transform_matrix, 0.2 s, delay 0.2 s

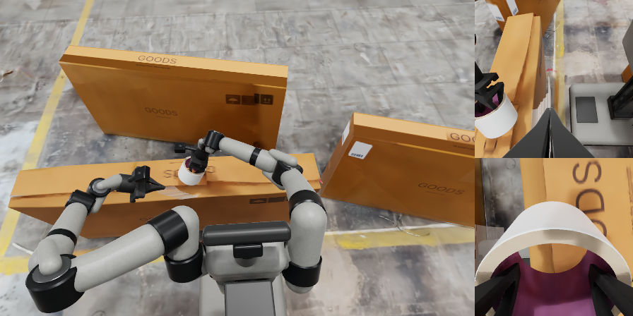R 434 179 855, -15 46 -88, 97 -9 -22, 60. L 248 252 1066, 8 -83 -55, -99 -3 -10, 0. Camera -169 24 1924, 51 -3 -86, -6 -100 -1
right matrix: 0.181 0.972 -0.150 0.434 0.884 -0.094 0.459 0.179 0.432 -0.216 -0.876 0.855; gripper: 0.060
left matrix: -0.066 -0.995 0.081 0.248 -0.557 -0.031 -0.830 0.252 0.828 -0.100 -0.552 1.066; gripper: 0.000

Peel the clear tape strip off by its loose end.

right matrix: -0.063 0.993 -0.099 0.454 0.969 0.084 0.232 0.208 0.238 -0.081 -0.968 0.837; gripper: 0.090
left matrix: -0.019 -1.000 0.022 0.250 -0.663 -0.004 -0.749 0.252 0.749 -0.029 -0.662 1.064
